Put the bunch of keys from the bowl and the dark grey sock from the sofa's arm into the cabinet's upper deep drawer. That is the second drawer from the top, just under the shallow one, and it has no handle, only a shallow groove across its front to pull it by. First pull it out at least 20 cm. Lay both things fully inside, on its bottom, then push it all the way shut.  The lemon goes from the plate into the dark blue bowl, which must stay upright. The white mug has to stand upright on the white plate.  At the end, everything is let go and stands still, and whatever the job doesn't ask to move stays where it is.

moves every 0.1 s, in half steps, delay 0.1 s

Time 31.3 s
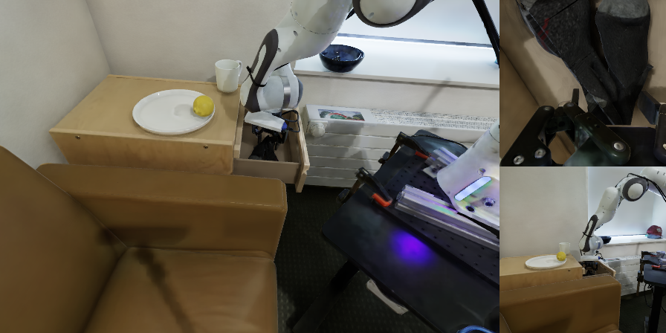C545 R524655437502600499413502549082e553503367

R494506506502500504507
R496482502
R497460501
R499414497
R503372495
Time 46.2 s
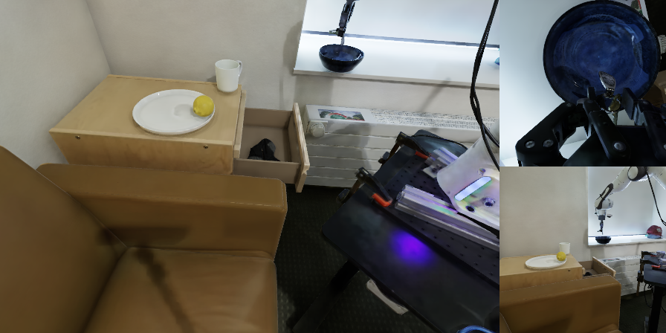C545 R593570515505599509457510410038e601465396

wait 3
R476500478500504500490
R456502457499508502490
R439504436499512502490
R441514414499514502490
R454520401499516502490
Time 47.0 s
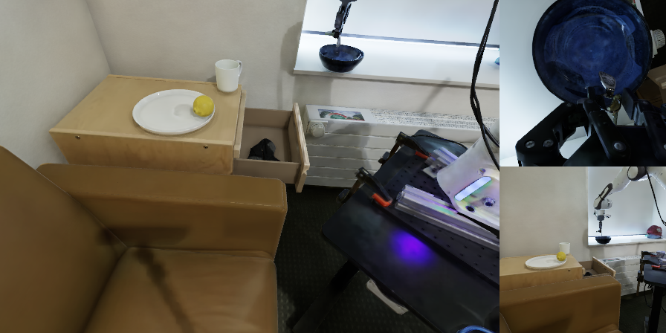C545 R586572511505600508453509412038e599464394

R472524396501516503490
R485530395501516503490
R491534392501516503490
R491534392501516503490
R480534394501516503490
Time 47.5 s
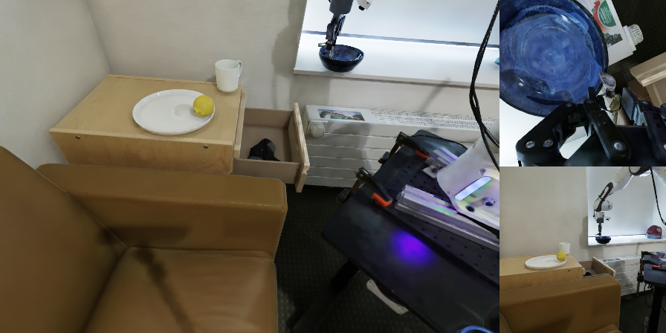C545 R580580496505600505445507417038e595460389

R470534395500516504490
R464534401501516506490
R452532409501518506490
R440532416501518506490
R431530422500518507490
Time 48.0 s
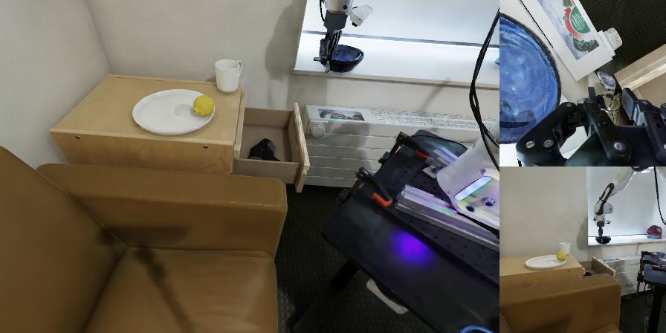C545 R573588483506600504438507422038e592457384

R425530428502518508490
R424532434502518508490
R425536439500518507490
R424540444500518507490
R422542447500518507490
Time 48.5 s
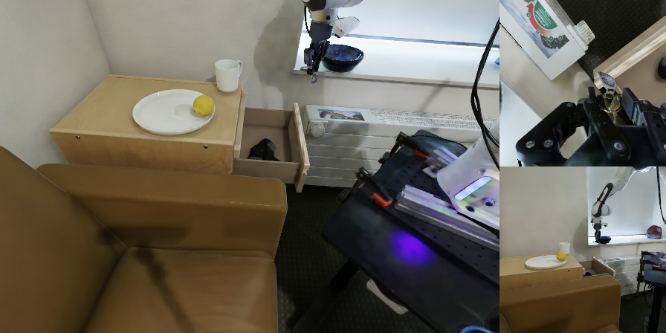C545 R559594472504600502431504427038e587458381

R423544450501518506490
R422544452501518506490
R419544455501518506490
R420544458501518506490
R422550462500520504490
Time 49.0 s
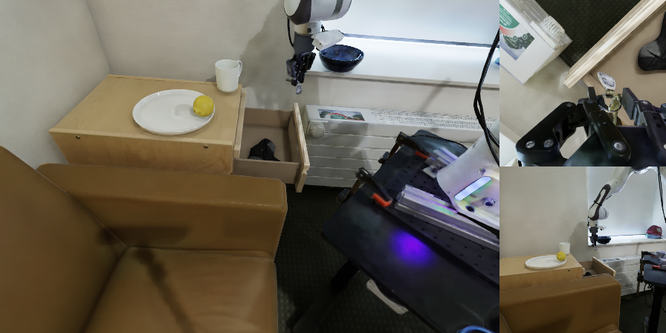C545 R544601463503600501425503434038e581462379

R426558464500520504490
R428562468500520504490
R439574473501516506490
R449584479501512506490
R459590483502510504490
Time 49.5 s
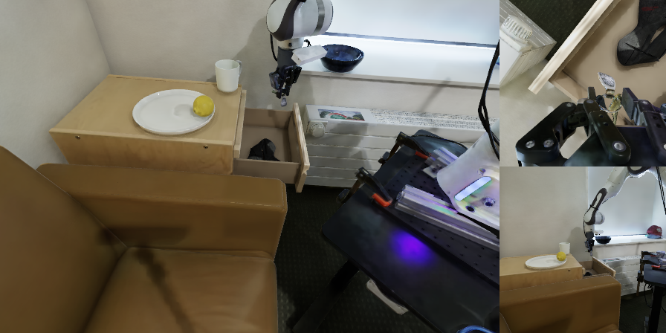C545 R532612456502600499420501441038e574470380

R470596490502508504490
R476600496502506504490
R483600501502504504490
R488602504502504504490
R491602506502506504490
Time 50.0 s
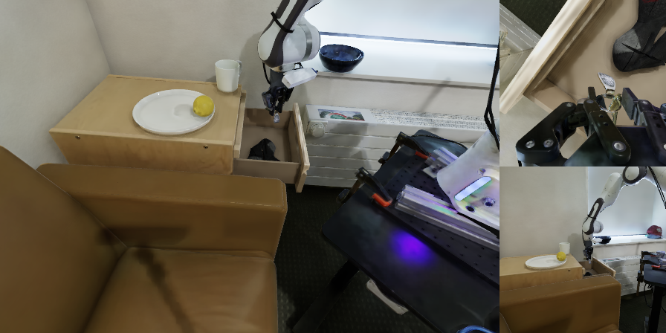C545 R529630454502600499419501441038e569482383

R491602506501506506490
R490596505503504507490
R488590507503504507490
R481578519503504507490
R473570530501504506490
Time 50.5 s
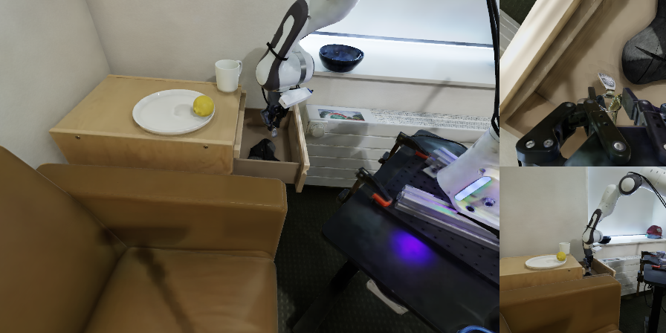C545 R530647454502600499419501442038e567496388

R468556534501504506490
R469550533502504504490
R478542519
R484534511
R490522505499504502521
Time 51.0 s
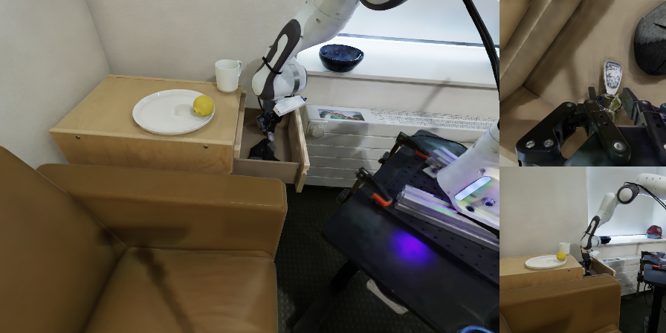C545 R526656459501600501418501442037e566506390

R494512501499504502521
R496504500497504501521
R498500499497502501513
R499500497
R500500496
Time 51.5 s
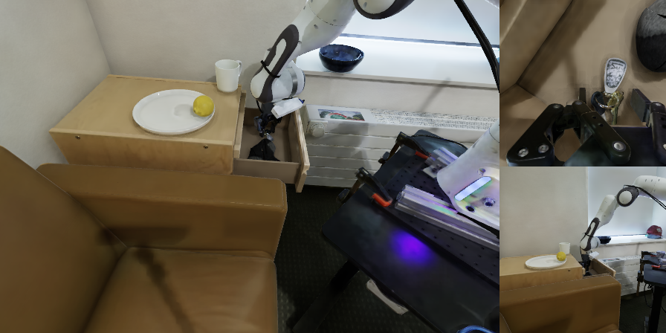C545 R525657460501600501418501442057e566509390

R502502494
R500502496
R500502496
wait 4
R498498499
R500472500
R500446500
R503398499
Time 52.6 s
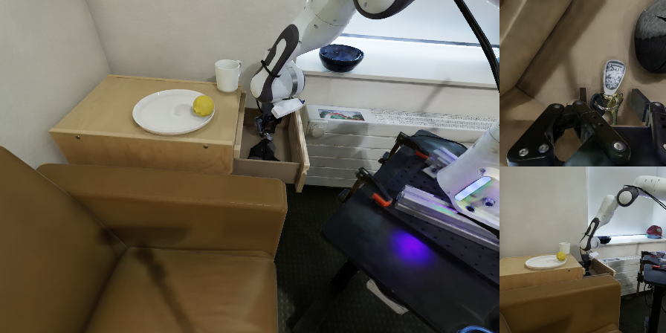C545 R524656460500600500418500443057e567506390

R512356496
R529330478
R535364472
R545364456498498496500
R558368435499496494500
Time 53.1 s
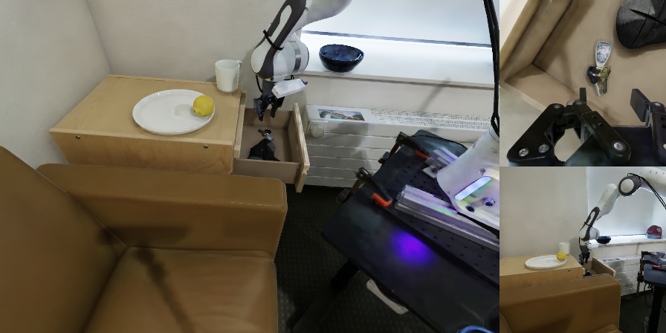C545 R523635462497600500416498445057e569490387

R570360421500494493500
R561390432500494493500
R549422446499492494500
R541456462500492496500
R537478476502492494500
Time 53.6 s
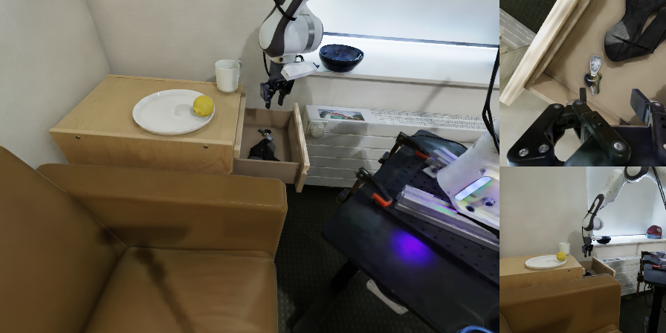C545 R528619454497600499416497446057e572474381

R531488485502492494500
R525488490503492495500
R518486495503494495500
R508486498
R502490501
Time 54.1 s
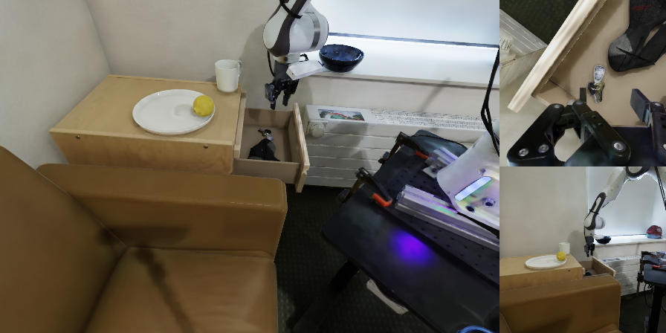C545 R531618452500600499417500443057e573471380

R499496502
hold
R500504504
R500504504
R498504503
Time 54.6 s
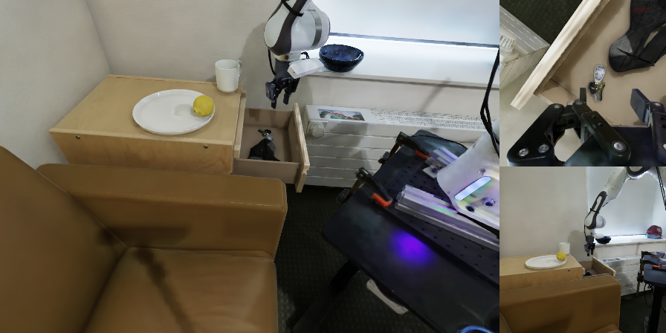C545 R532617451501600500418500443057e573470379

R498504503
R498504503
R525508495501486503489
R552510486502472504489
R576512475501458506480
R588508464498452506489
R588498459497450508479
